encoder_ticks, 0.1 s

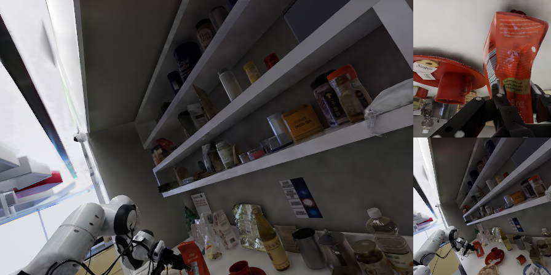R joints 37 57 28 -81 -74 100 129, 516 469 107, 55 -50 -66, 60 79 -9, 28. Camera 189 -666 543, 55 82 13, 79 -46 -41
2463,2699,2370,1130,1205,3184,3511,28

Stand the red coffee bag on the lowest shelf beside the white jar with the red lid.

2410,2561,2405,1015,1238,3174,3473,0
